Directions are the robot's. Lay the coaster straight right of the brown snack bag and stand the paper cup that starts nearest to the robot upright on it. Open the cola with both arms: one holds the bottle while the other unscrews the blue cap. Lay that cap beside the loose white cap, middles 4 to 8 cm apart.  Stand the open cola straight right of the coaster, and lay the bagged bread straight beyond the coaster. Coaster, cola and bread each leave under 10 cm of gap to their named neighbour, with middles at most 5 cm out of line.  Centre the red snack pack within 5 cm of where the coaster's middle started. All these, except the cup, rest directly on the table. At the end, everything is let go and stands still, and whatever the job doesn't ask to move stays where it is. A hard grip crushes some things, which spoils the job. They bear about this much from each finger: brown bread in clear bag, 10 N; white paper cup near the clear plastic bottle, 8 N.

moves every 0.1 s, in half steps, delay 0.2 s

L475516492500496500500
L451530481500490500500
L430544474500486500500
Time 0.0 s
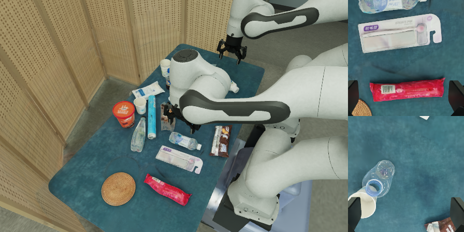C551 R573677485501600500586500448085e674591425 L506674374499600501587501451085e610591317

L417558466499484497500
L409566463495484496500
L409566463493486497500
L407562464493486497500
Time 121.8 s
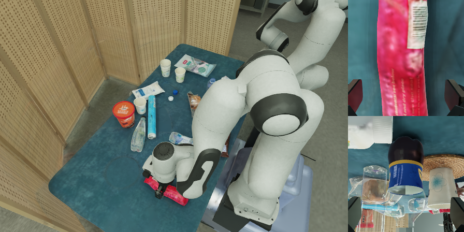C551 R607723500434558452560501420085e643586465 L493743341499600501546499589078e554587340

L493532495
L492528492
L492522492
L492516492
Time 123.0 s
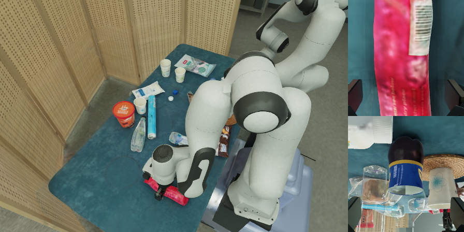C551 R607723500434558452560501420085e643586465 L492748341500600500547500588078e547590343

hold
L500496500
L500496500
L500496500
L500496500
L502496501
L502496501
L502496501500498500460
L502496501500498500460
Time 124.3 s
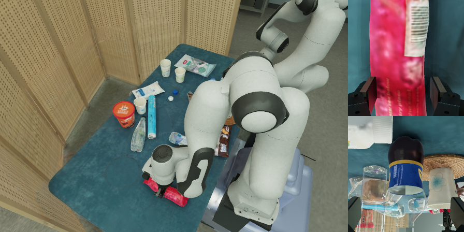C551 R607723500434558452560501420085e643586465 L491748341500600500547500588050e547590343

L504498502500498500460
L504498502
L504498502
L504498502
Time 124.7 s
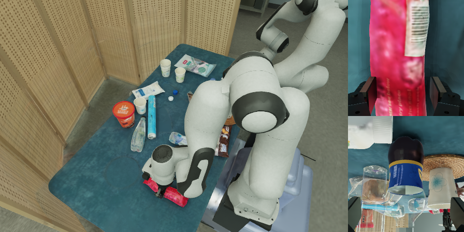C551 R607723500434558452560501420085e643586465 L491748341500600500546500589050e547590343

L506498502
L506470502
L504440502
L504412502
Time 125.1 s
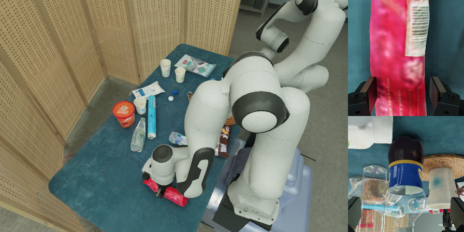C551 R607723500434558452560501420085e643586465 L491748341499600499546501589049e549589342

L502392505
L505412504
L506442502
L507472499
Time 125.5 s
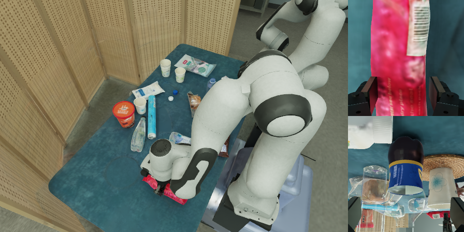C551 R607723500434558452560501420085e643586465 L491737341500600499545501589048e559586337

L507494494
L501502492
L498502490
L495500491
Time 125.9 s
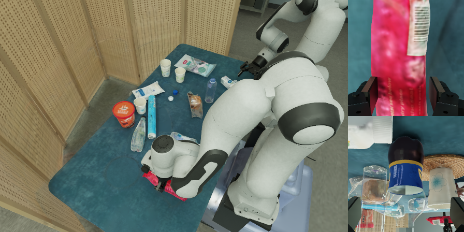C551 R607723500434558452560501420085e643586465 L492733342499600501545499589048e566584332

L495500491
L495500491
L496500494
L494500498
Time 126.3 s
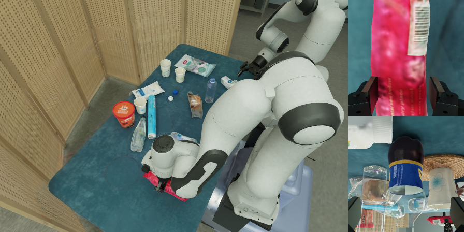C551 R607723500434558452560501420085e643586465 L492733341499600500546500589048e566584332

L496500500
L495500502
L495500502
hold
hold
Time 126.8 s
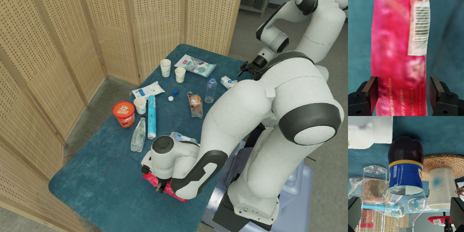C551 R607723500434558452560501420085e643586465 L492733341499600500546500589047e566584332

hold
hold
L501504498
hold
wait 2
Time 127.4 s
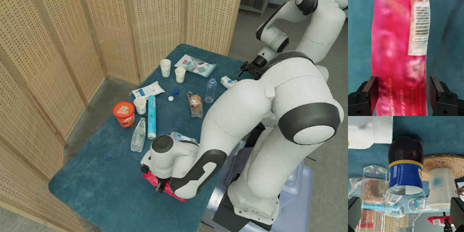C551 R607723500434558452560501420085e643586465 L492733341500600500546500589047e566584333

hold
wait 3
L471496503
L439492504
L415488505
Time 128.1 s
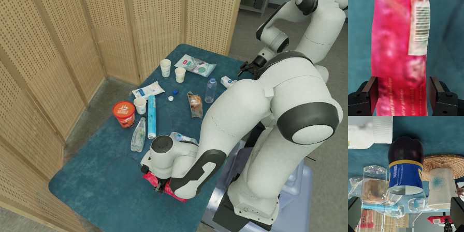C551 R607723500434558452560501420085e643586465 L491733341500600500546501589047e564585333

L401492507
L398494510
L399498513
L398502515
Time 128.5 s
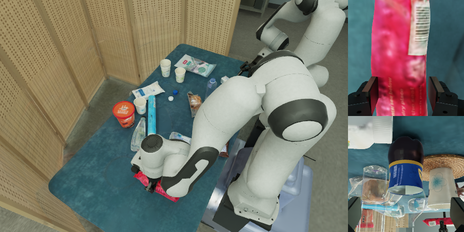C551 R607723500434558452560501420085e643586465 L479730340498600500545501589047e559586336

L398504515
L398506515
L399508513
L397510512
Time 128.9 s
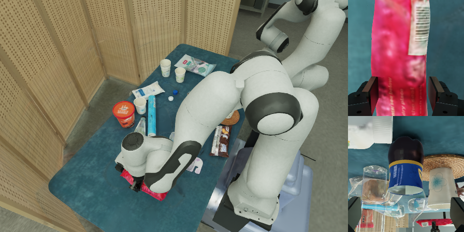C551 R607723500434558452560501420085e643586465 L464730342499600499545501589047e549589341

L396512510
L395518507
L395522505
L399526507
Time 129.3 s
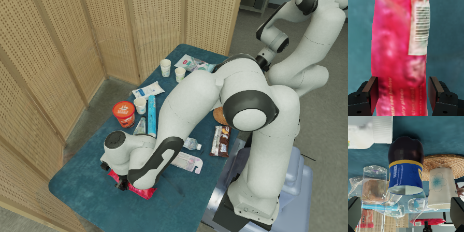C551 R607723500434558452560501420085e643586465 L450732343499600499545502589047e539595346

L428518506
L452530505
L473536506
L484538506
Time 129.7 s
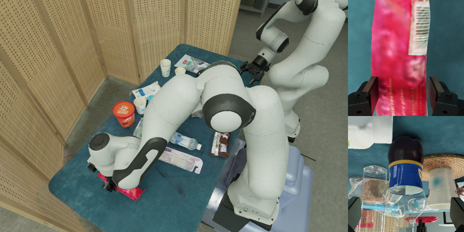C551 R607723500434558452560501420085e643586465 L438736343500600498545502589047e530601349

L487534505
L483528504
L483520504
L483514504505502504490
